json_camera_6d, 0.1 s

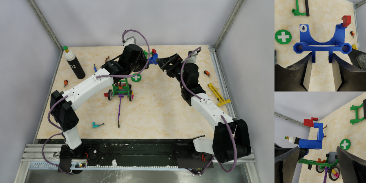R 131 -148 861, -40 -74 54, 58 26 77, 75. L 36 -148 870, 39 -45 81, 85 -17 -50, 38. Camera 946, -4 -49 -87
{"right": {"position": [0.131, -0.148, 0.861], "rotation": [0.713, -0.621, -0.326, 0.579, 0.259, 0.773], "gripper": 0.075}, "left": {"position": [0.036, -0.148, 0.870], "rotation": [-0.357, -0.879, -0.315, 0.850, -0.167, -0.499], "gripper": 0.038}}

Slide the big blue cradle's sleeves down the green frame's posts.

{"right": {"position": [0.131, -0.148, 0.861], "rotation": [0.713, -0.621, -0.326, 0.579, 0.259, 0.773], "gripper": 0.076}, "left": {"position": [-0.017, -0.158, 0.819], "rotation": [-0.235, -0.915, -0.328, 0.929, -0.112, -0.353], "gripper": 0.025}}
